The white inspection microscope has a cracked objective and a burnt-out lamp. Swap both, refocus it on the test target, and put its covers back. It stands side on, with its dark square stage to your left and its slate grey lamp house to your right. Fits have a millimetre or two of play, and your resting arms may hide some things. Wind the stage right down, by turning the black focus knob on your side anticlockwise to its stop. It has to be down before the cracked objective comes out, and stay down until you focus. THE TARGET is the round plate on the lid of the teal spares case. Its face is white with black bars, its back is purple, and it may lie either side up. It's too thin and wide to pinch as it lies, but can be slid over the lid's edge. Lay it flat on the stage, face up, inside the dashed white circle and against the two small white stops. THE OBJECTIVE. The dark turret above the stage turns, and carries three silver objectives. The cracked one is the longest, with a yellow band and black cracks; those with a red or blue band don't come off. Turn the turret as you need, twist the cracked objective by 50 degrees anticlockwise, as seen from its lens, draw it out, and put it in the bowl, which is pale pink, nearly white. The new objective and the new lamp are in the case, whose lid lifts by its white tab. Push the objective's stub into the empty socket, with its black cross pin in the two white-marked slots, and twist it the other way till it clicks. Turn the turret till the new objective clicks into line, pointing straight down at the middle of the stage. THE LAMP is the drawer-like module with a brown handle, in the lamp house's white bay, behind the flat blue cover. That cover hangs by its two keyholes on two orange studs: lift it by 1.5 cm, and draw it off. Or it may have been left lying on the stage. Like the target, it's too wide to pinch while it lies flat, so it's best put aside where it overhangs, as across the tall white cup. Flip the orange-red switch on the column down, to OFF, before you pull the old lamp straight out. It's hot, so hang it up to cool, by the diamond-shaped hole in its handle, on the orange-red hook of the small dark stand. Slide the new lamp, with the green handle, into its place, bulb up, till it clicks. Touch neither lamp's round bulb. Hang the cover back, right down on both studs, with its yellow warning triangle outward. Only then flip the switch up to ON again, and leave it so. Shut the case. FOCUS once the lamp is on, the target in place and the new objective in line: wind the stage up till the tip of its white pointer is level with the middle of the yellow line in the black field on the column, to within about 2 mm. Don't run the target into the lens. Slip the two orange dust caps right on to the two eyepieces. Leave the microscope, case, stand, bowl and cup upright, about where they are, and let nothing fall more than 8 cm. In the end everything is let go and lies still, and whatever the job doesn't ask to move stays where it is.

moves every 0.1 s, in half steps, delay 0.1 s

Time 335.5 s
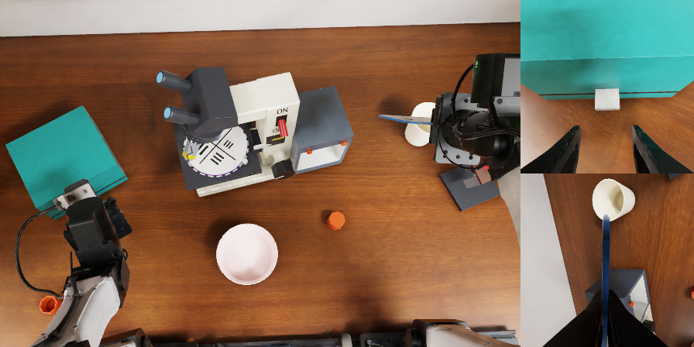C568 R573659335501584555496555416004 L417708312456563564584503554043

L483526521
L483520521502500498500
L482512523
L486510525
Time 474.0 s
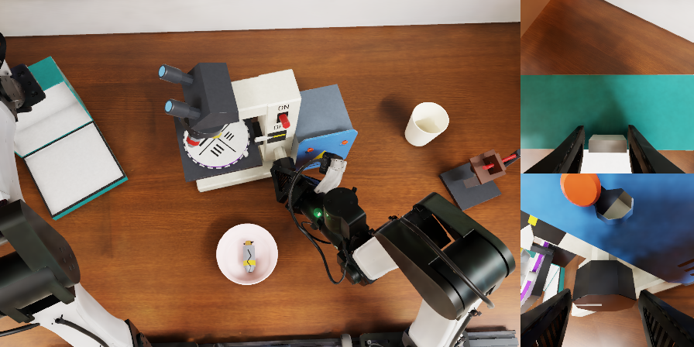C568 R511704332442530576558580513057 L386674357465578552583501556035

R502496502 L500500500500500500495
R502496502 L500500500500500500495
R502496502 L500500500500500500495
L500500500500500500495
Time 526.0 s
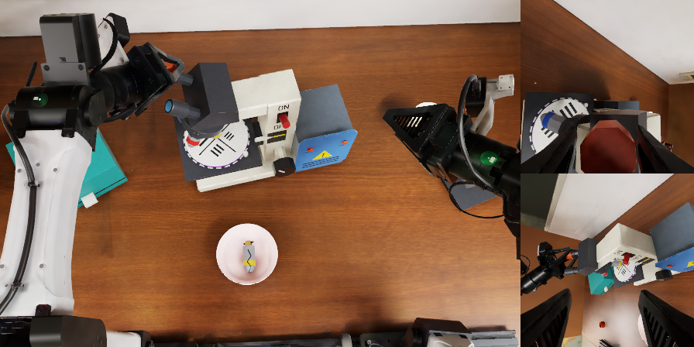C568 R545631321431538561552585505057 L465645350545562564570431518049

L484488490501496504500
L479476485501494506500
L471464483505494507500
L460452480507494507500
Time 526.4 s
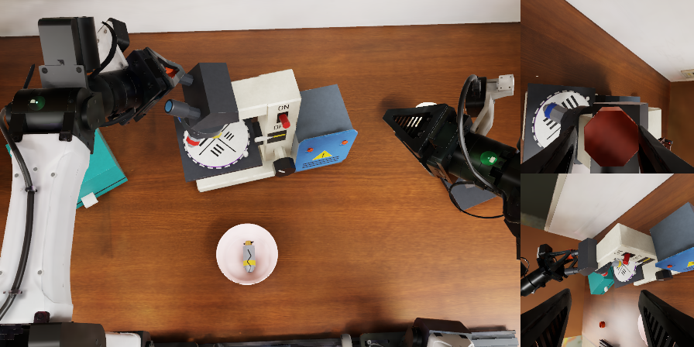C568 R545631321431538561552585505057 L464646346545564562570432521049

L453440475510494509500
L438460478510492513500
L424486484509492519500
L436502492507494517500
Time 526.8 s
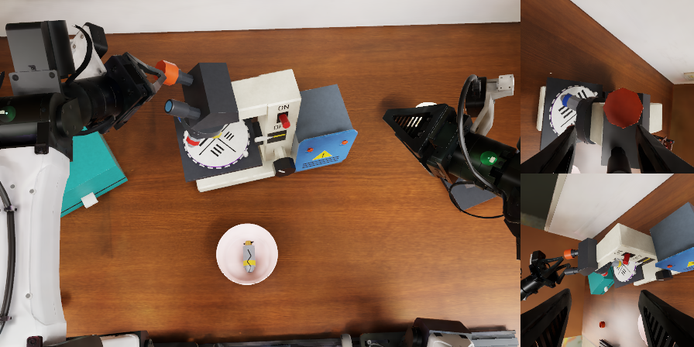C568 R545631321431538561552585505057 L457641341540565564571434523049

L438528490499494518500
L431546485495492521500
L418552481494490523500
L437538488495492519500
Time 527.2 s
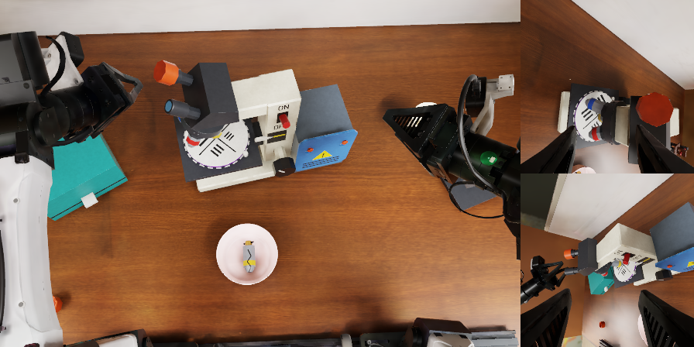C568 R545631321431538561552585505057 L448645339534568565574438525049

L439536484495494521500
L433542476493494521500
L420552471492490524500
L438538480493492519500
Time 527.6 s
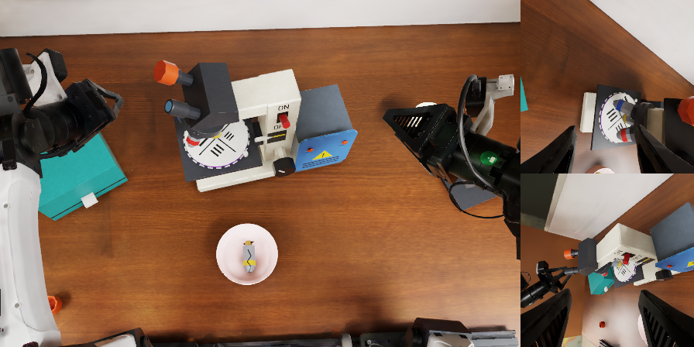C568 R545631321431538561552585505057 L439651335527572564578445530049

L441538475493494519500
L434540470491494522500
L425550462490492524500
L441538471491494520500
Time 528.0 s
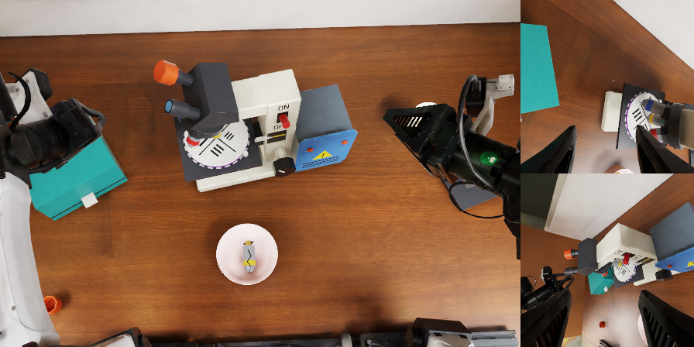C568 R545631321431538561552585505057 L430657331520576562580451535049

L444538467491496520500
L439542461489496520500
L429550453487494522500
L446538464489496518500
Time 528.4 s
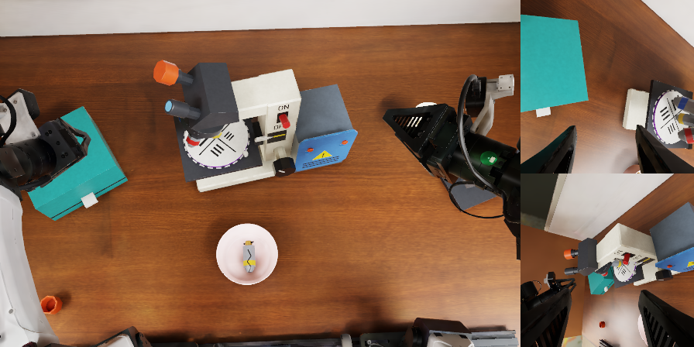C568 R545631321431538561552585505057 L423664325513580558582458539049

L449538462489496518500
L446542454487496518500
L436550444485494521500
L449536460489496518500
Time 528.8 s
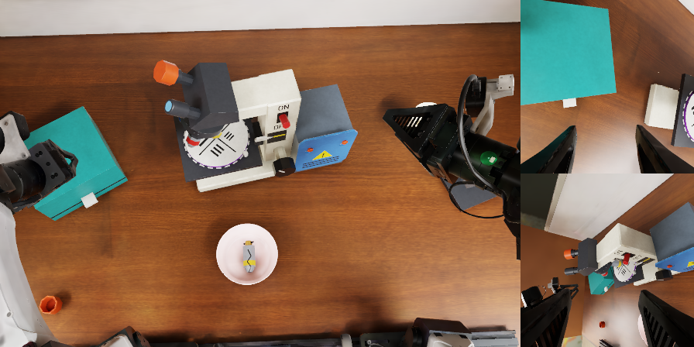C568 R545631321431538561552585505057 L416670317507584554583465543049

L452536457489498518500
L451538449486498516500
L445548436483496517500
L458536454486498514500
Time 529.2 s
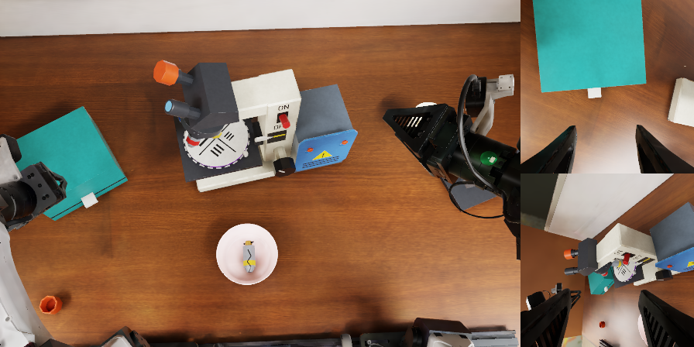C568 R545631321431538561552585505057 L410676310502587549584472547049

L462538452484500515500
L460540444484500515500
L454548431480498515500
L463534449486500514500
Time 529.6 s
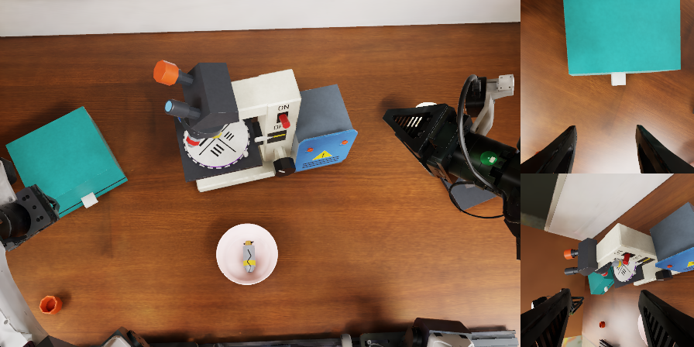C568 R545631321431538561552585505057 L406683301498591542584478549049

L467534447484500513500
L470538438484500513500
L467548424480498511500
L473534446484500511500
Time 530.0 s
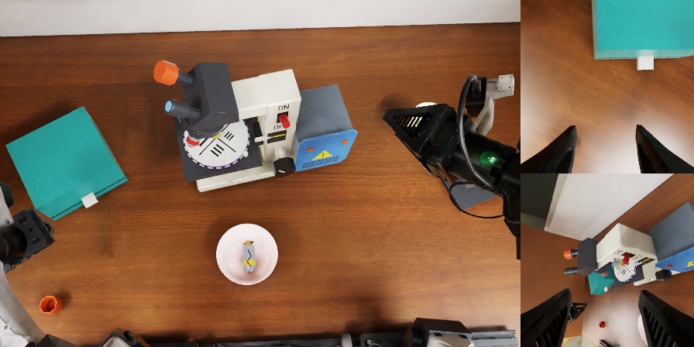C568 R545631321431538561552585505057 L402689292495593536584484552049

L476534443484502511500
L477538435481502509500
L479544424479502508500
L482536440481502507500
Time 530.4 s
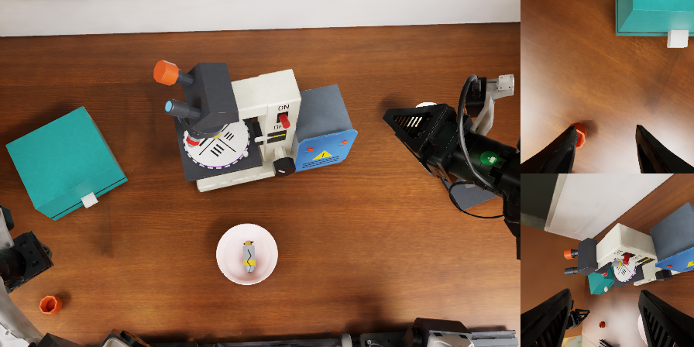C568 R545631321431538561552585505057 L401695283493595529584489553049

L485530448483504507500
L488526453485502507500
L490524453487502506500
L491522459487502506500
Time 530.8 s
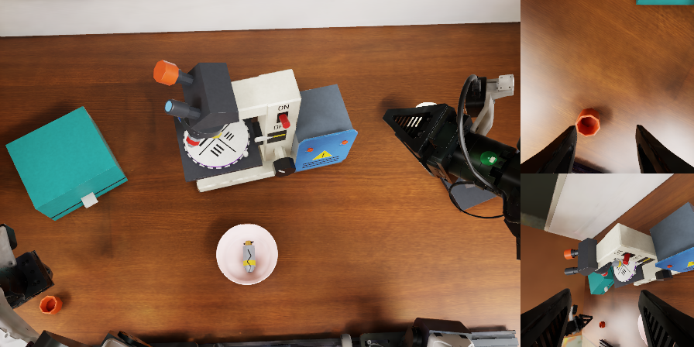C568 R545631321431538561552585505057 L400700275493597523585493553049

L490518465489502506500
L489516469488500504500
L489514471490500504500
L490514473490500504500
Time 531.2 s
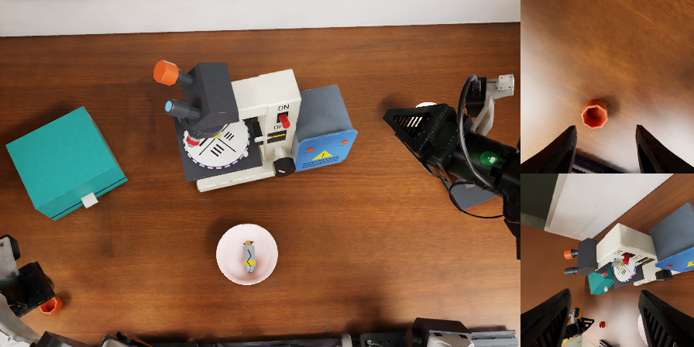C568 R545631321431538561552585505057 L401702271493598520585495552049

L492514473490500504500
L492514473490500504500
L491510479490498504500
L491508483492498503500
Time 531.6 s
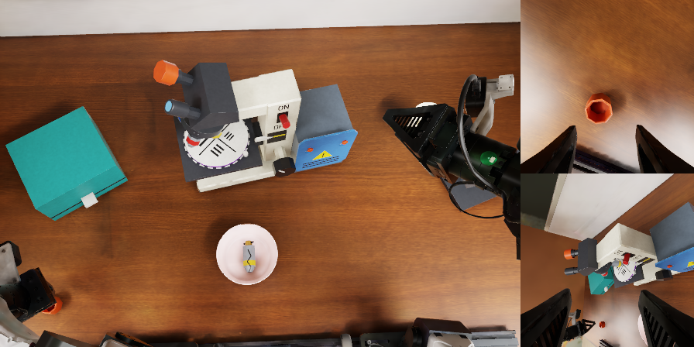C568 R545631321431538561552585505057 L401703269493598519585496552049

L490506487494498503500
L490506487494498503500
L490504489494498503500
L490504489494498503500
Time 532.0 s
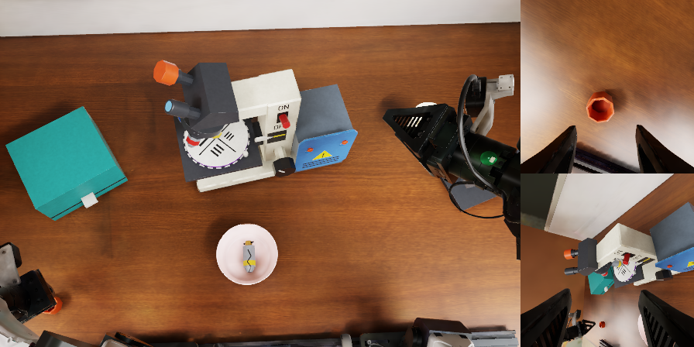C568 R545631321431538561552585505057 L401704268492598518585497552049

L494504491
L497504492
L499504496
hold
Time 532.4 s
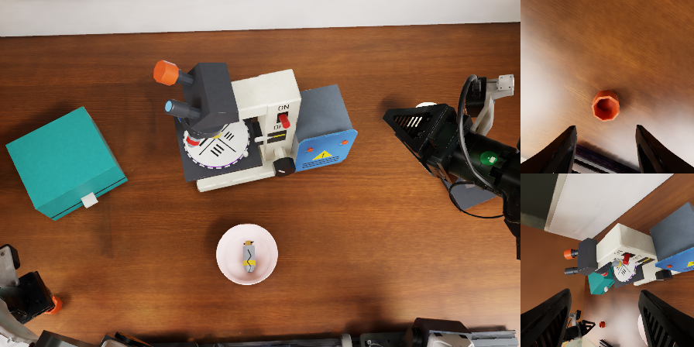C568 R545631321431538561552585505057 L400704267491598516585499553049

hold
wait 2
L500516500500488498500
L498528502500474498500
L502538500499470496500
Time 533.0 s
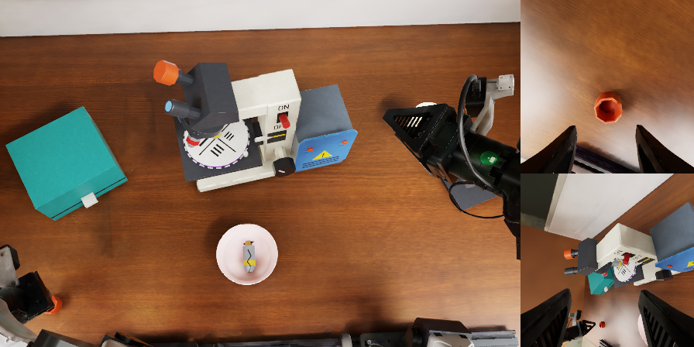C568 R545631321431538561552585505057 L399705267490598516584500554049

L504540499499472496500
L504526499499480496500
L504524501500488498500
L503524504500494500500
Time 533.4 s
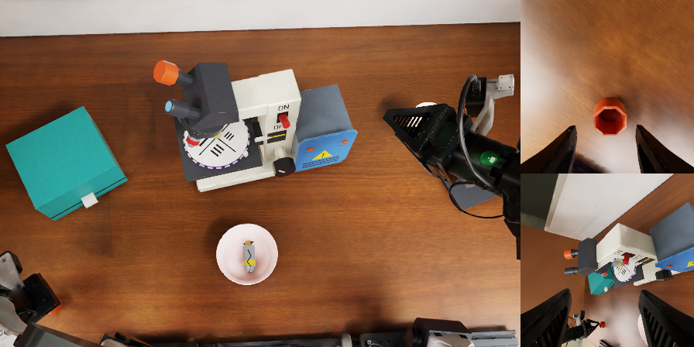C568 R545631321431538561552585505057 L399711266489598515577499564049

L505526503
L507516503
L505512503
L503514504
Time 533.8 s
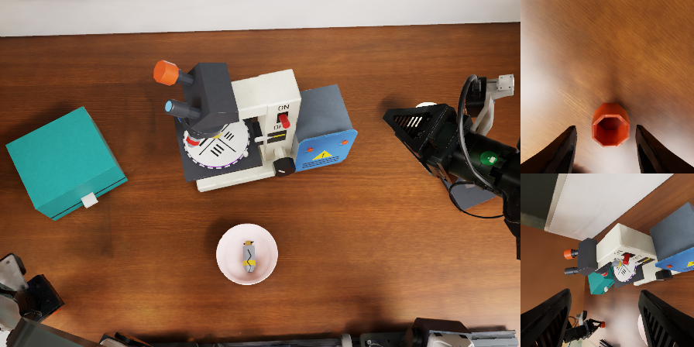C568 R545631321431538561552585505057 L399715266489598514576499565049

L503518504
L505518503
L505516503
L505510503
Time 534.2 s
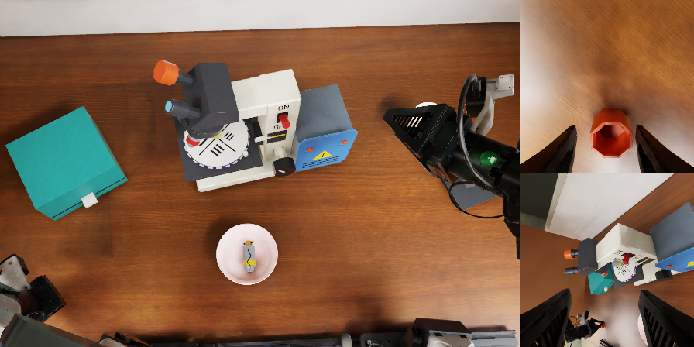C568 R545631321431538561552585505057 L399717266488598515576499565049

L505504503
L503500504
L503500504
L503500504
L503500504
L501500504
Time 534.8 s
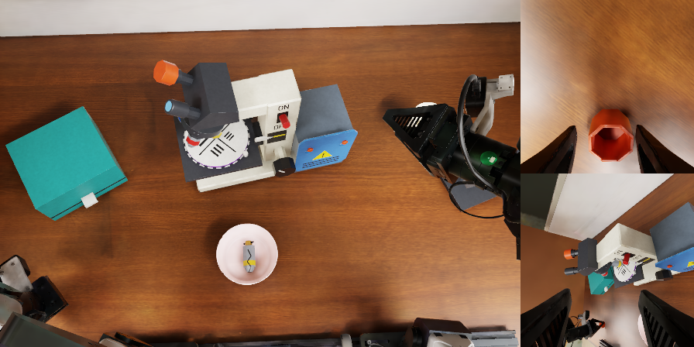C568 R545631321431538561552585505057 L399718266489598514576499565049

hold
hold
hold
hold
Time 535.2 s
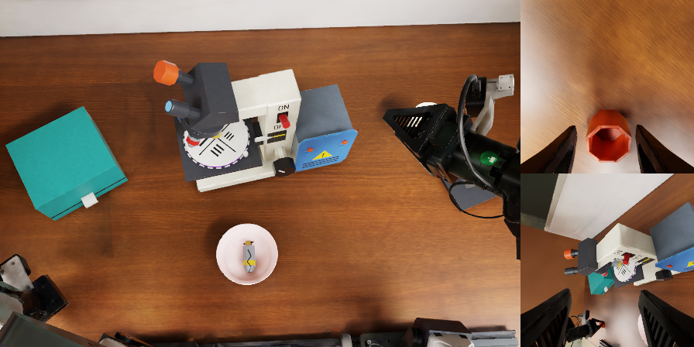C568 R545631321431538561552585505057 L399718266489598514576499565049

R500500500500500500491 L500500502500500500475
R500500500500500500491 L500500502500500500475
R500500500500500500495 L498500500500500500488
L498500500500500500493
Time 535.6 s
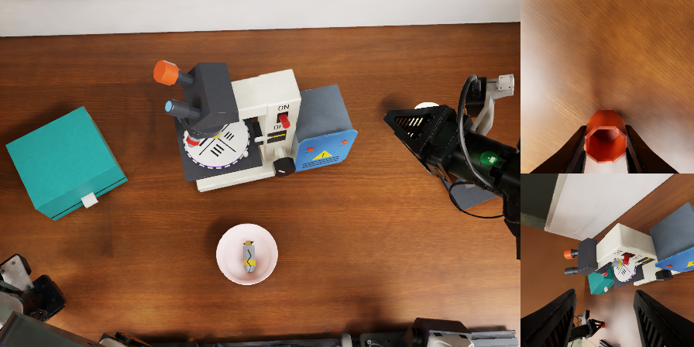C568 R545631321431538561552585505049 L399718267489598514576499565032

L498500500500500500493
L498500500500500500493
R473500496488494500500
R448498494475490498500
R426494496469486497500
R421488499469486497500
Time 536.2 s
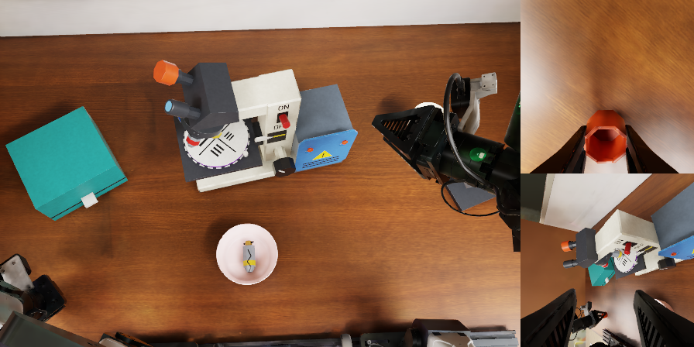C568 R540633320428544553552586499049 L399718267489598514576499565032

R441490500477492498500
R441494498475492496500 L500478500
R434496493471490495500 L500458500
R436494494477490496500 L494450503
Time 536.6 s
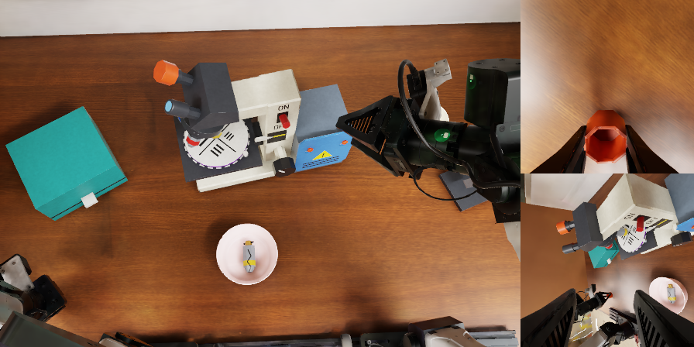C568 R528633318424554538554584490049 L401718266492599513576498565032

R434500493477492496500 L482432513510498511490
R431502487473490494500 L486422516514498512490
R435500486475490496500 L490428516514498510504
R433506487475490494500 L499432531524500510500
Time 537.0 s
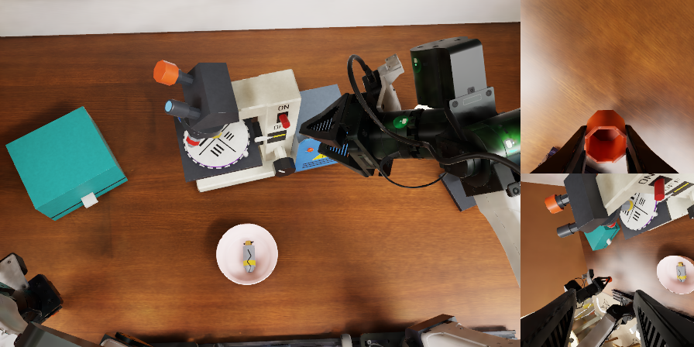C568 R516634316423560522558580482049 L401711266492599513576498565031

R430508479472488492500 L513436542534502507490
R432506479477488494500 L520440545535504506490
R431510477474488492500 L529438556537506506504
R430512471474488490500 L541438562535508506500
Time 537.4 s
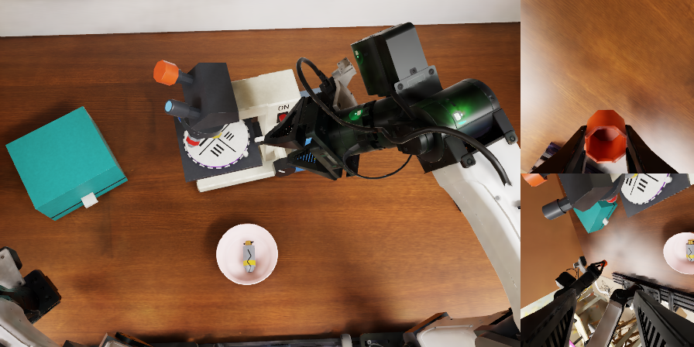C568 R504636312425566505563574476049 L403703269488596524576493565031

R433510473476488492500 L545442562534506507490
R457506485485494494500 L552446558532506507490
R481500495494498499500 L562452557529506503504
R494492499 L572458555527506504500
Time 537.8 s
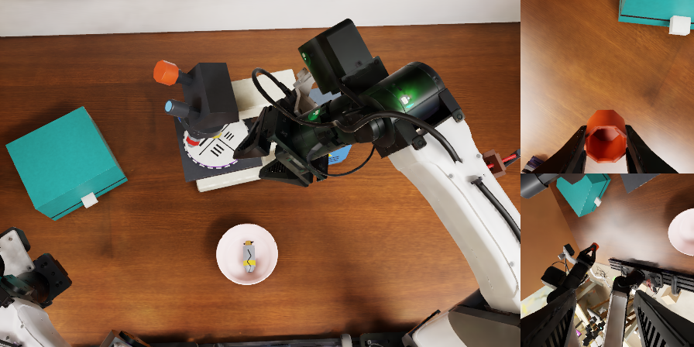C568 R496639308428569493568568472049 L409695279483591539581490558031

R496492499 L575464550527504502490
R495492497 L575466547525500502490
R495492497 L566468542523496502504
R495494497 L561468537525494502500
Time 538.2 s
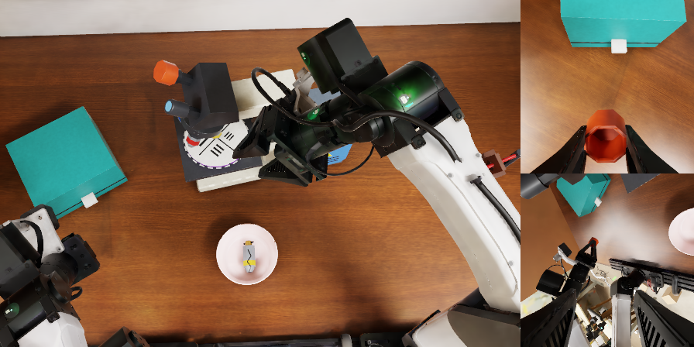C568 R495639308428569493568568472049 L422687289484583553586486548031

R495496497 L558468531527492502490
R495500497 L546472523522490500490
R498502498 L544470521524490498504
L546468523528490497500
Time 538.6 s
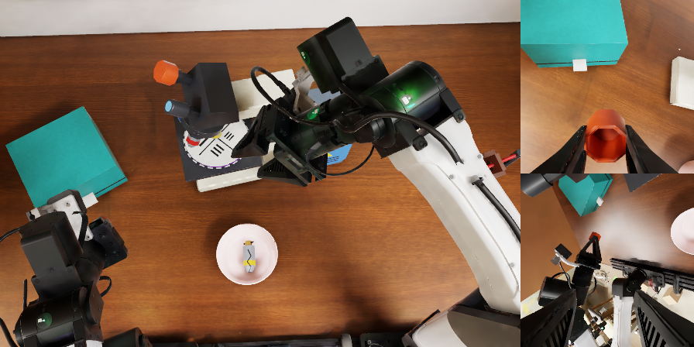C568 R495638308428569493567568472049 L433681296485574566589481542031

L539470518526490498490
L539468514527490493490
L541464516529490493504
L534468511525492494500
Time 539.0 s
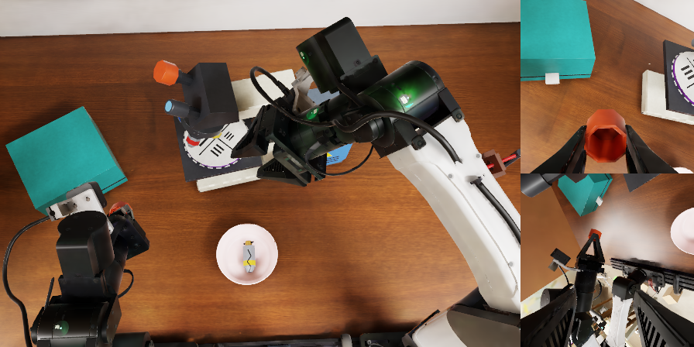C568 R495638308428569493567568472049 L443675301488563577589473536031

L534468509527492490490
L540462508530492487490
L531470505524494488504
L531468503524494486500
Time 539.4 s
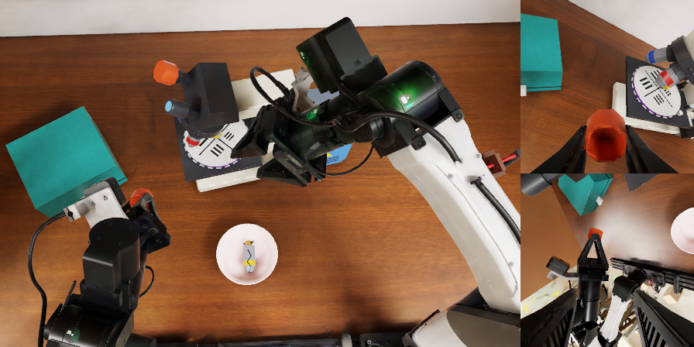C568 R495638308428569493567568472049 L453668304494551586589463528031

L539462504528496483490
L530468499522496486490
L528468497522494484504
L536460498527496481500
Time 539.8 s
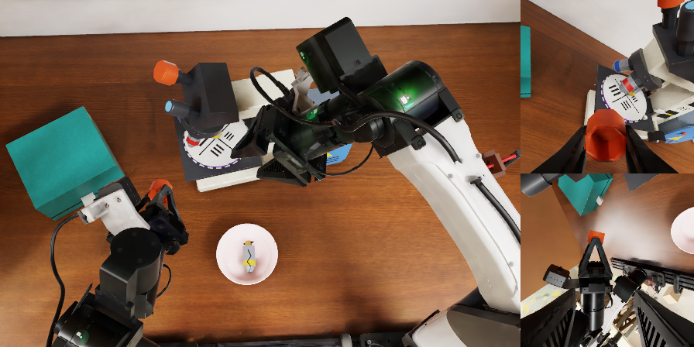C568 R495638308428568493567568472049 L461662306500540592586453520031

L530468497522498484490
L529472493519496483490
L539466494523498480504
L532474495518498485500
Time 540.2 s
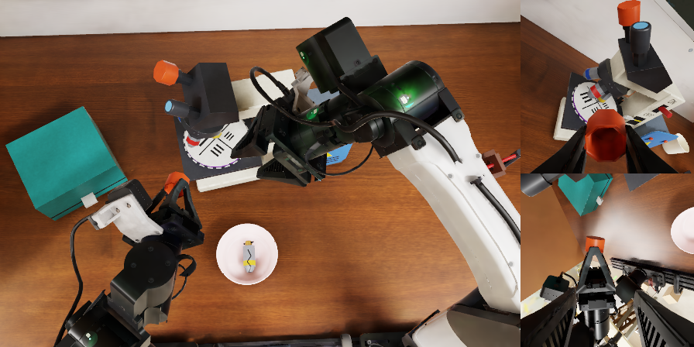C568 R495638308428568493567568472049 L469654306508525596580441509031

L528480495514496488490
L530478495516496487490
L536476494516498487504
L526486496513496494500
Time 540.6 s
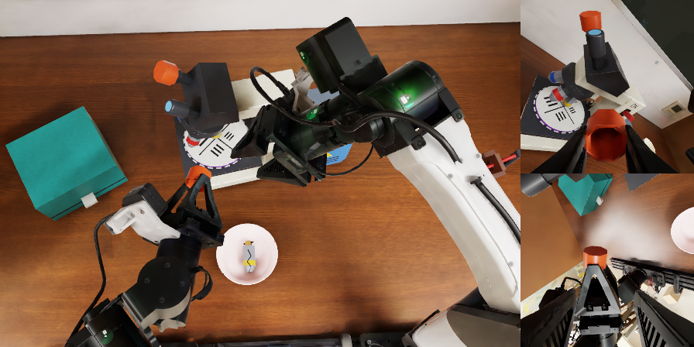C568 R495638308428568493567568472049 L478647305513512598573431499031

L518492497512496498490
L512498498509494503490
L510500498507496505504
L508502499505496507500
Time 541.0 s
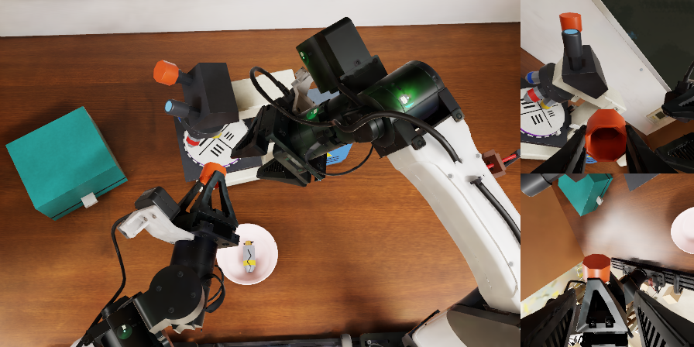C568 R495638308428568493567568472049 L483644305513504599568427494031

L506500497505498507490
L506500497505498507490
L508500497507498507504
L508502499505498507500
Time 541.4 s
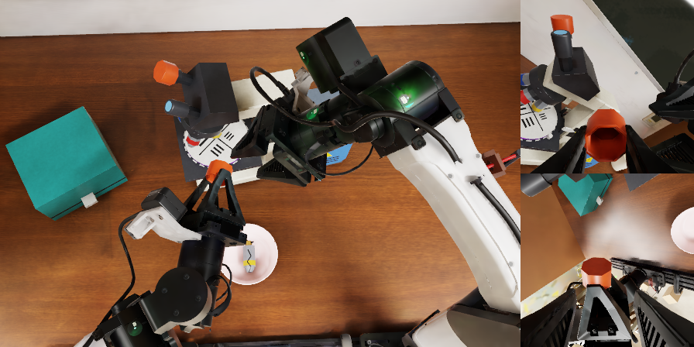C568 R495638308428569493567568472049 L485642305513500599567426492031

L504508497502498510490
L497508496502498510490
L495506497501500506504
L495506497501500506500
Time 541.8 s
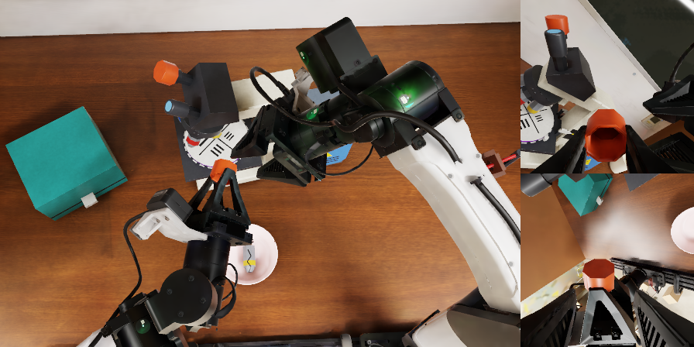C568 R495638308428568493567568472049 L487642305512499599568427491031

L495506497501500506490
L495506497501500506490
L495504497501500504504
hold
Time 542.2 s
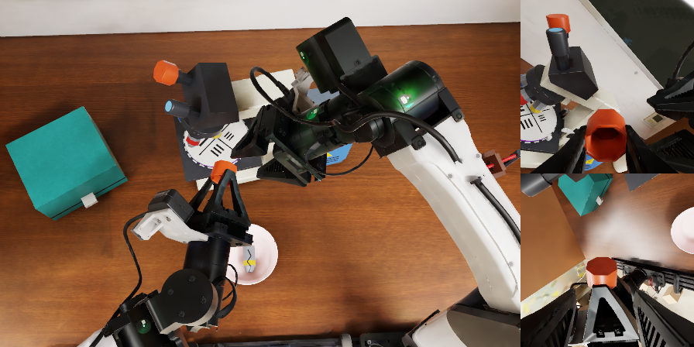C568 R495638308428569493567568472049 L487643305512500599570429491031

L498500498500500502490
hold
L500500500500500500504
hold
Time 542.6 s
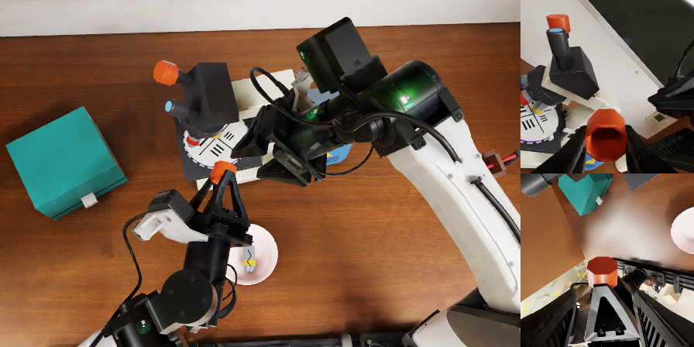C568 R495638308428569493567568472049 L486643305512500599570430491031

L500500500500500500490
R490508500
R482516499 L500500500500500500504
R473524498498498498500
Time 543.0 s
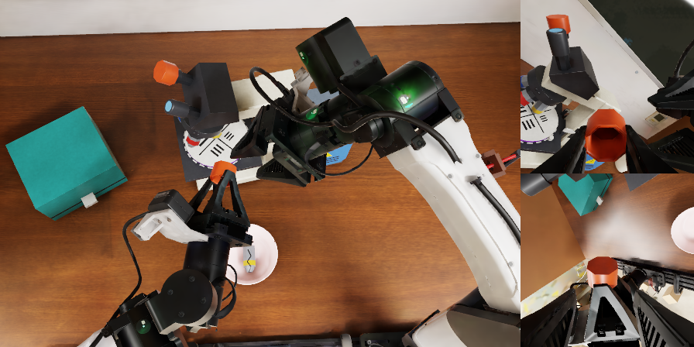C568 R494638308427568492567569472049 L486643305512499599570430491031

R473530498 L500500500500500500490
R474530500
R478528502 L500500500500500500504
R482524503
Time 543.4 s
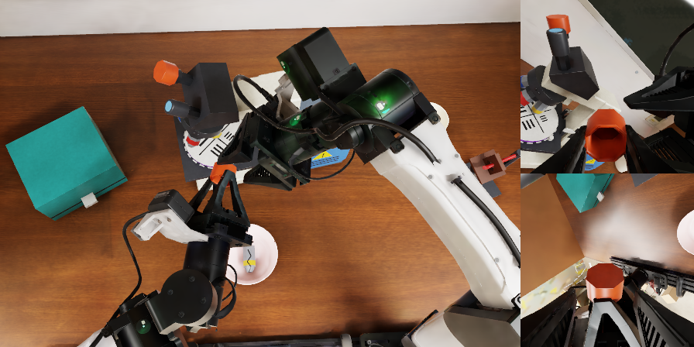C568 R490642307427568490568569474049 L486643305512499599570430491031

R489518506 L500500500500500500490
R491518506499504496500
R491518506 L500500500500500500504
R487520506
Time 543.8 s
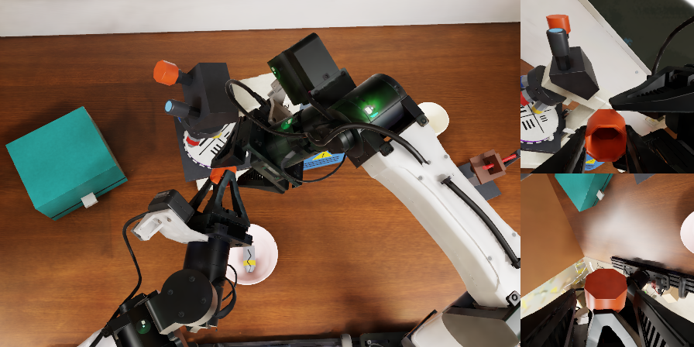C568 R487644306427568489568569473049 L486643305512499599570430491031

R487522506 L500500500500500500490
R491518506
R497516507 L500500500500500500504
R499510506
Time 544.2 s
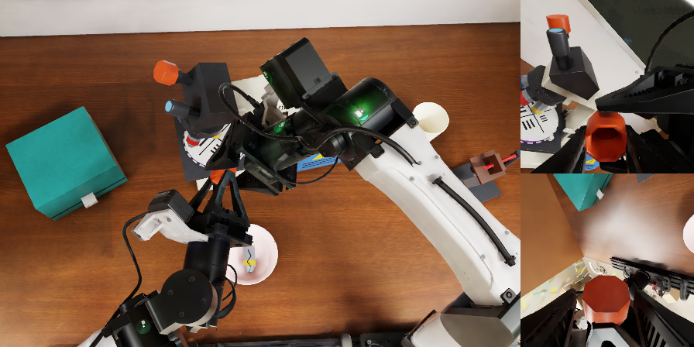C568 R486645306427568489568569474049 L486643305512499599571430491031

R499510506 L500500500500500500490
R499508506
R499508506 L500500500500500500504
R501506506
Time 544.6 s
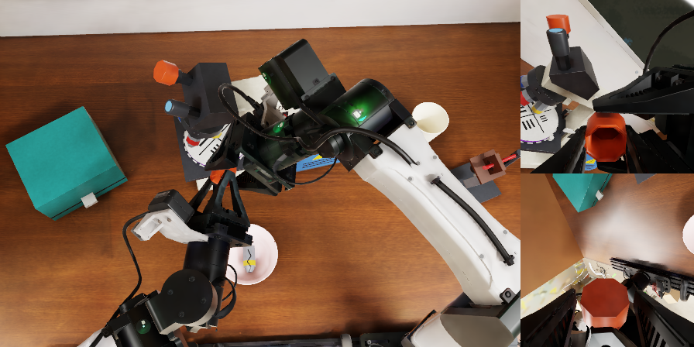C568 R485646306428568489568568473049 L486643305512499599571430491031

R501504504 L500500500500500500490
hold
L500500500500500500504
hold
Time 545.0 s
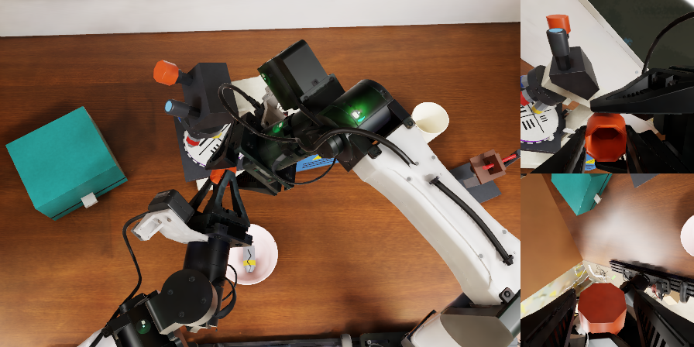C568 R486647307428569491568567472049 L486643305512499599571430491031

R500500500500498500473 L500500500500500500490
R500500500500498500473
R498498500500498500487 L500500500500500500504
R500500500500498500490
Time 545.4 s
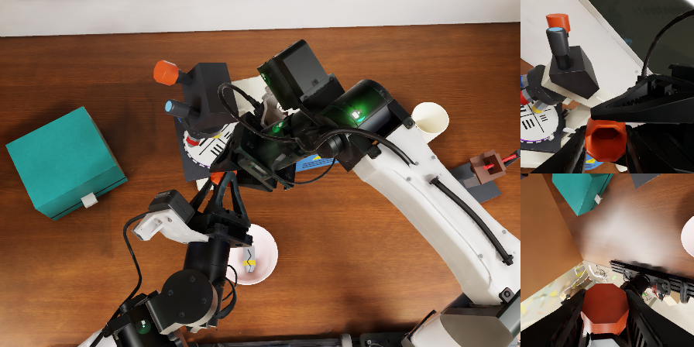C568 R485647307428569491568568472032 L487643305512500599571430491031

R500500500500498500491 L500498500500500500490
R500500500500498500491
L500498500500500500504
hold
